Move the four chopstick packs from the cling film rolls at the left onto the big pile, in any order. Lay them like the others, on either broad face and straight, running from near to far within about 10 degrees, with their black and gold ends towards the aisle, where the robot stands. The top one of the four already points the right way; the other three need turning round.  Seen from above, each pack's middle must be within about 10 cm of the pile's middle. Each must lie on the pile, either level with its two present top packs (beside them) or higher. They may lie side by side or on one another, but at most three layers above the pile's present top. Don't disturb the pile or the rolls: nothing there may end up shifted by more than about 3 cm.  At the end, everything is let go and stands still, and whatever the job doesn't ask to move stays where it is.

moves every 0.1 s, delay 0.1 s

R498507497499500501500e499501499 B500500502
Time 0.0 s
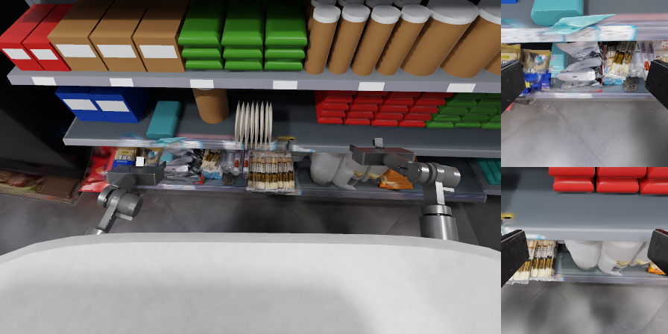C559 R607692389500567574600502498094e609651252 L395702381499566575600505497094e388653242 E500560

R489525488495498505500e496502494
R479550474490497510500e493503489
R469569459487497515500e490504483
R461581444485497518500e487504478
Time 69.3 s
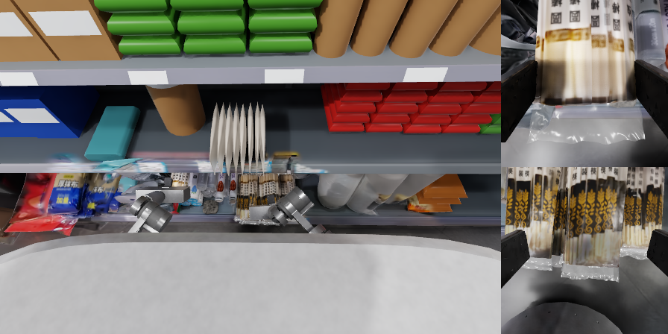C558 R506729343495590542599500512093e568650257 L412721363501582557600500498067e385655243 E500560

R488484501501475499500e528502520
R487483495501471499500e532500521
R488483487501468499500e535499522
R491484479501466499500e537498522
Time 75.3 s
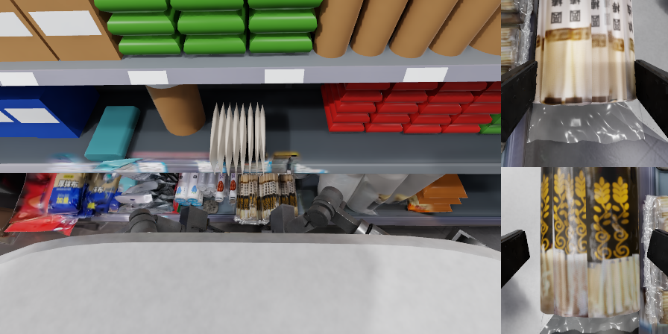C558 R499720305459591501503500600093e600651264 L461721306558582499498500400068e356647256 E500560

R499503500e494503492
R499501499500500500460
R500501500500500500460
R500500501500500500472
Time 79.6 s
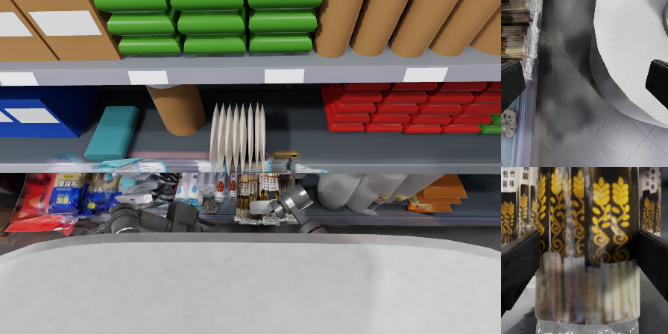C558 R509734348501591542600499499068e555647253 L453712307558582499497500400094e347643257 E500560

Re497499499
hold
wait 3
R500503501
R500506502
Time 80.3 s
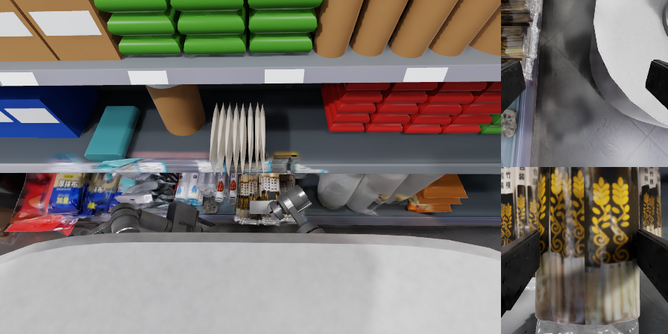C558 R509735347501591541600499498068e553646252 L453712307558582499497500400094e347643257 E500560

R500506502
R500505503
R500505502e509502511
R500504502e511503511
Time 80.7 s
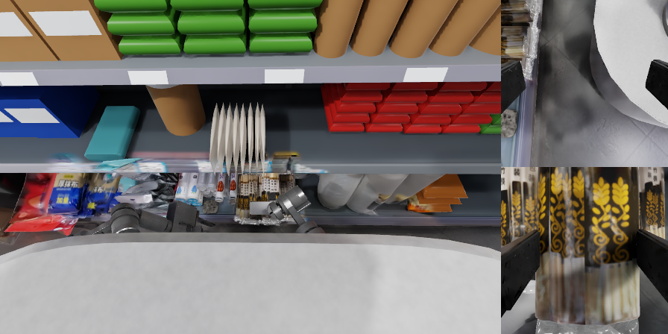C558 R508737348501591541600500498068e554646254 L453712307558582499497500400094e347643257 E500560

R502504503
R501503502
R500503501
R500504501
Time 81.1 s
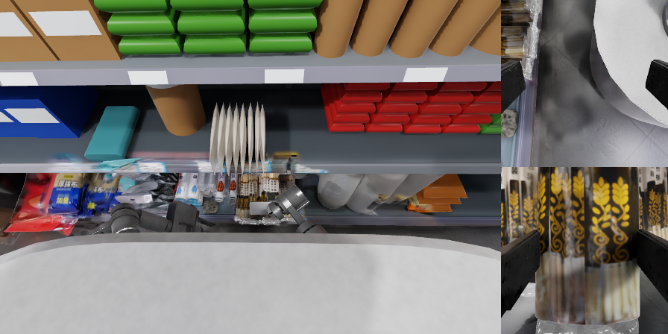C558 R509739349501591542600499498068e556646257 L453712307558582499497500400094e347643257 E500560

R500504502e506501509
R500503502e508501510
R501503503
R500504502
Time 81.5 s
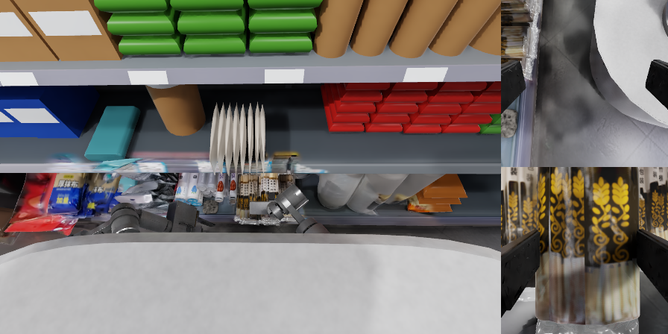C558 R509740349501591542600499498068e558647259 L453712307558582499497500400094e347643257 E500560

R500504501
R500503501
R500503502
R500502501e505500507
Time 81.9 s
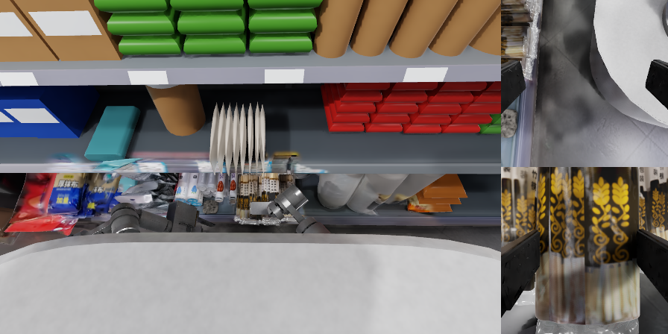C558 R509742350501591542600500497068e558646260 L453712307558582499497500400094e347643257 E500560

Re505501506
hold
hold
R500500500500500500514
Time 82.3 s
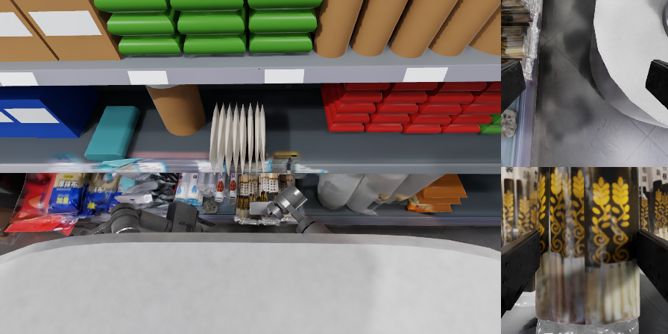C558 R509742350501591542600500498068e559646261 L453712307558582499497500400094e347643257 E500560

R500500500500500500514
R500500500500500500508
hold
hold
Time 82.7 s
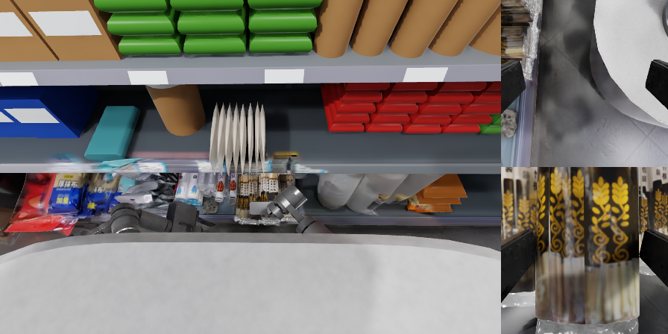C558 R509742350501591542600500498081e559647260 L453712307558582499497500400094e347643257 E500560

hold
R500485494
R500470488
R500466481
R500466477
R501467473500500500512e510507482
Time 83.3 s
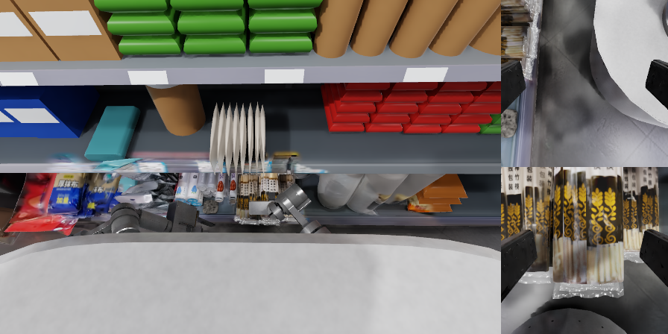C558 R508728343501591542600500498081e562649254 L453712307558582499497500400094e347643257 E500560

R501467471500500500512e510506484
R501481483
R500496495
hold
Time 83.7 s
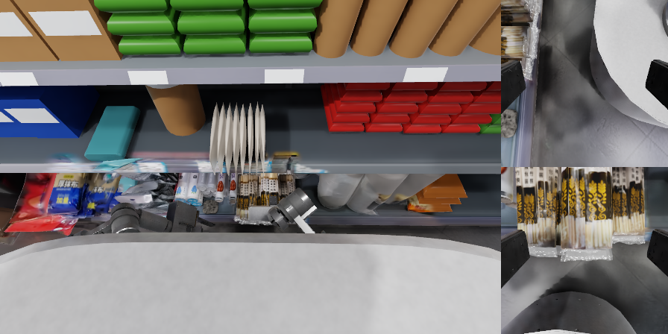C558 R508719336501591542600500498093e564651249 L453712307558582499497500400094e347643257 E500560

hold
hold
hold
hold
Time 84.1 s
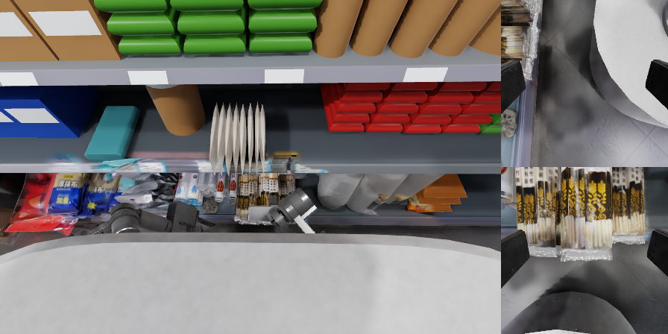C558 R508719336501591542600500498093e564651249 L453712307558582499497500400094e347643257 E500560

hold
hold
hold
hold
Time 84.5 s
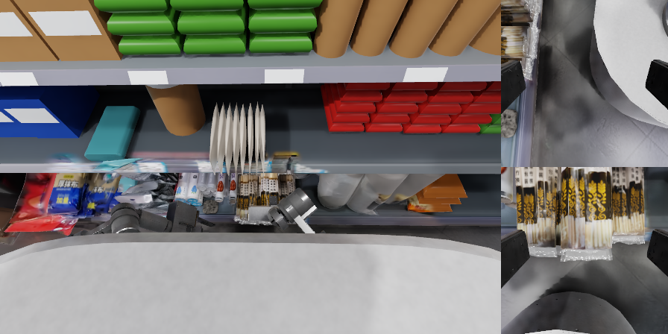C558 R508719336501591542600500498093e564651249 L453712307558582499497500400094e347643257 E500560

hold
hold
hold
hold
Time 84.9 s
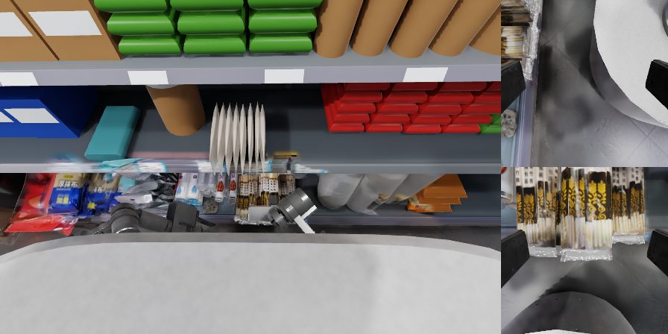C558 R508719336501591542600500498093e564651249 L453712307558582499497500400094e347643257 E500560

done
